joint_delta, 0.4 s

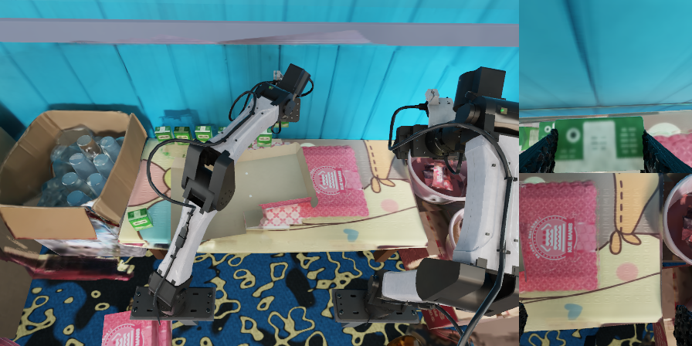R joints -14 77 99 -84 -5 -11, 277 -310 318, 47 -1 -88, -3 -100 0, 94. L joints -33 134 131 -49 -18 -24, 527 -22 180, 66 -6 -75, -6 -100 2, 49. Camera -147 49 854, 55 -1 -83, 1 -100 1

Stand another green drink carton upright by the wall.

R500500500500500500501 L474604616464466469493
